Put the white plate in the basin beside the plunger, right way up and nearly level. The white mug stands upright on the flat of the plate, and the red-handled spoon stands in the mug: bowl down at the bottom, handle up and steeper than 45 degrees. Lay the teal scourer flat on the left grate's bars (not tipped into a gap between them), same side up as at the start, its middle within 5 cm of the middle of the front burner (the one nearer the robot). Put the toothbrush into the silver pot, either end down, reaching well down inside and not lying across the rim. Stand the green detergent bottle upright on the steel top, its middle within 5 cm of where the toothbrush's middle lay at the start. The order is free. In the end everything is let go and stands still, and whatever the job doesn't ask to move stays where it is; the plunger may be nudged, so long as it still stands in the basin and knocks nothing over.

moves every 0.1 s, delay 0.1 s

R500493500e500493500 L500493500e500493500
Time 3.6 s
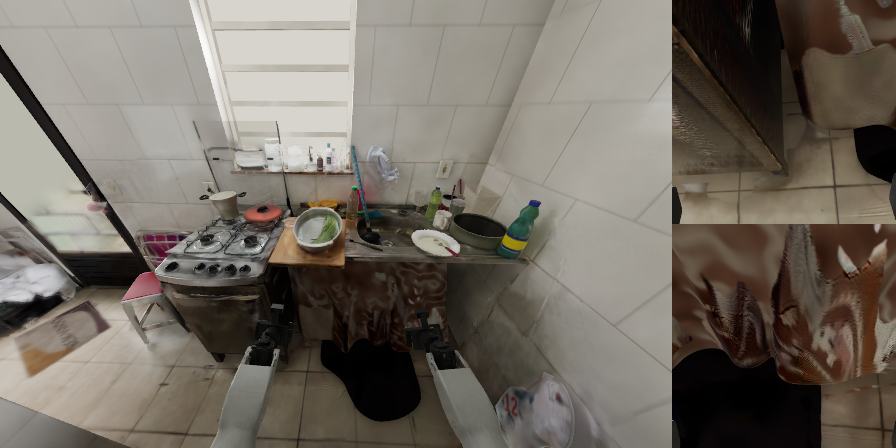C532 R586697357505564577599487505089e582660206 L443692358492561579599515499089e452660206 E500533

R500489498e500486499 L498490499e499486500
R500484498e500480499 L498484498e499480499
R500481498e500478499 L499480499e499478500
R499480498e500477499 L499480499e500477500
R499480498e500477499 L498480499e500477500
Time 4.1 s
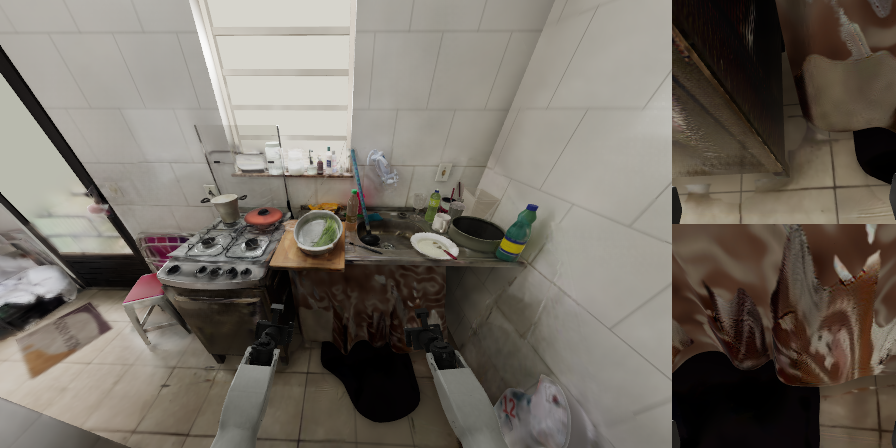C531 R584693360505564577599487504089e579656209 L441688362492561579599515498089e449656210 E500533

R500480499e500478499 L499480499e499478500
R500480499e500478499 L500480499e499478500
R500480499e500478499 L499481499e499478500
R500480498e501477499 L498480499e500477500
R500480498e501477499 L498480499e500477500
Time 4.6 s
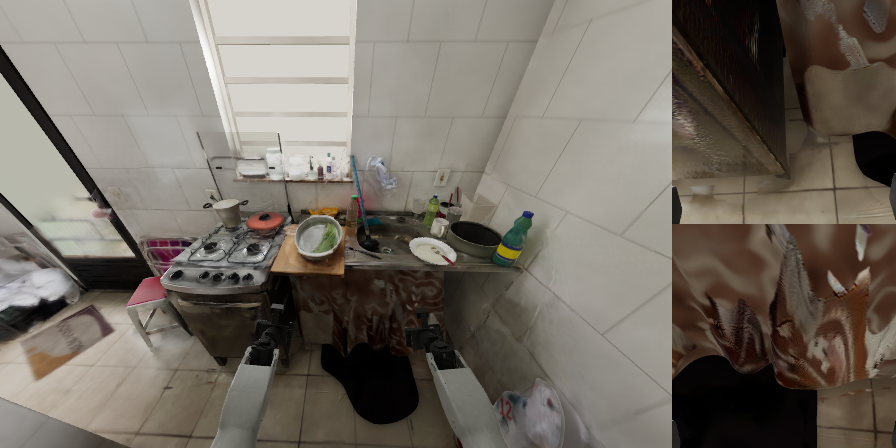C532 R585692359505564577599487504089e579655209 L442687361492561579599515498089e450655210 E500533

R500480498e500478499 L499480499e500477500
R500480498e500478499 L499480499e499478500
R499481499e500478499 L499480499e499478500
R499480499e500478500 L499480500e499478500
R499480499e500477499 L499480500e500477500
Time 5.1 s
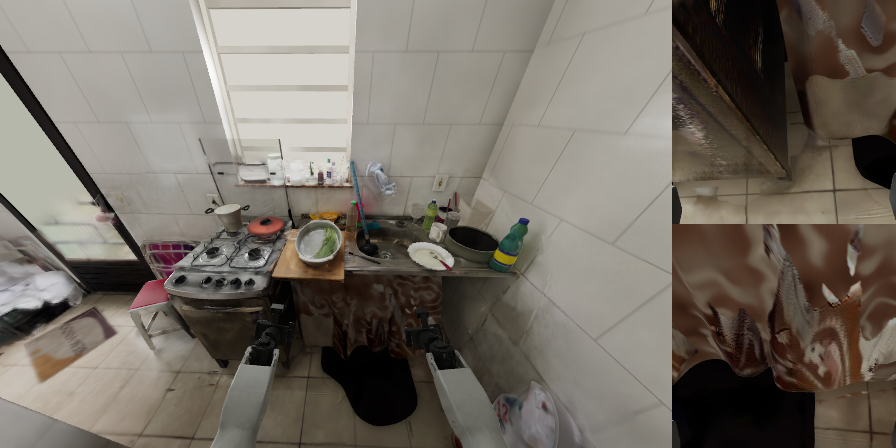C531 R584693360505564577599487504089e578656210 L441688362492561579599515498089e449656211 E500533

R499480498e500477499 L499479500e500477500
R500480498e500477499 L500478499e500477500
R500480498e500478499 L500479499e499478499
R500480499e500478499 L499479499e499478500
R500480499e500478500 L499479500e500478500
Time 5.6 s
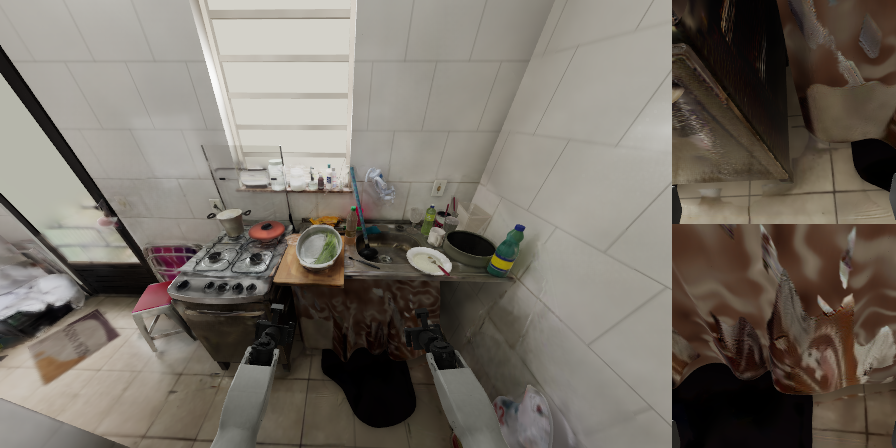C532 R581693362505564577599487504089e576657211 L439688364492561579599515498089e447657212 E500533

R500480499e500478499 L499480499e500478500
R500480498e500477499 L499479500e500477500
R499480498e500477499 L499479499e500477500
R500479499e500477499 L499479500e500477500
R500479500e500478500 L499480499e499478500
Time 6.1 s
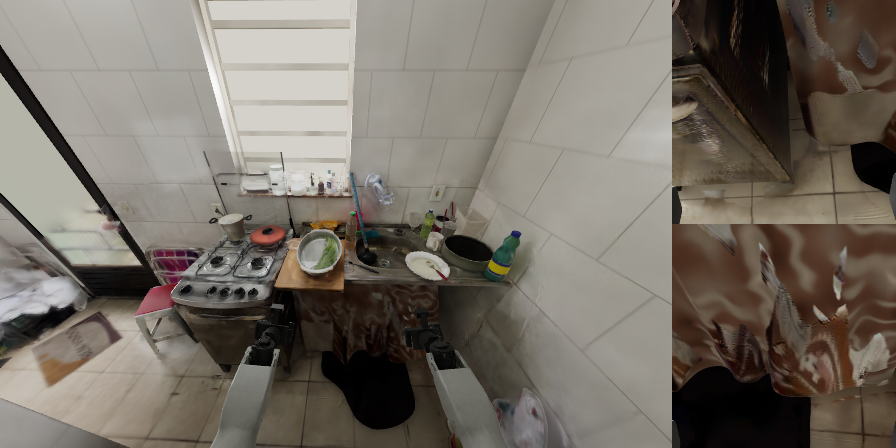C531 R583692359505564577599487504089e577655208 L440687361492561579599515498089e447655210 E500533

R500479500e500478500 L500480500e499478500
R500486499e500485500 L499487499e500485500
R500493499e501492499 L499493499e500492500
R500498500e501497500 Le500497500
Re500499500 Le499499500
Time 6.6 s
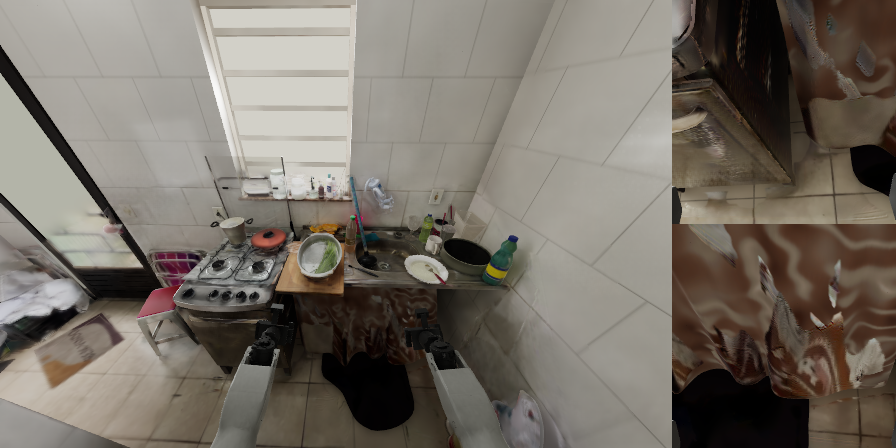C532 R585698362504564577599487506089e583661210 L442693361490561579599515500089e452661209 E500533

Re500499500 Le499499500
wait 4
R496491495501499501500 L504498497500505502500
R491482491502497502500 L508496494500510503500
R482464481505494505500 L514493488500520507500
R477451474507492507500 L517488484501526511500
R473442468508490508500 L520485480502532513500e426478489
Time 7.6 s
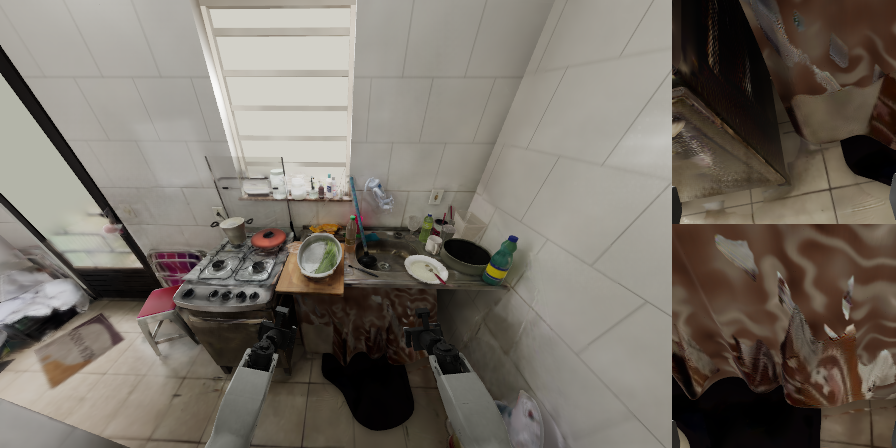C532 R578686356494559581599493513089e584661204 L449692357504561579596521479089e441659206 E500533

R473442466507490508500 L523484477502536514500e420472495
R474441465507491507500 L528484474500540516500e417466503
R474441465507491507500 L530483473498542517500e419462512
R484465477504494504500 L524486478498534515500e435467513
R486467478504494503500 L526486475496535517500e437465522
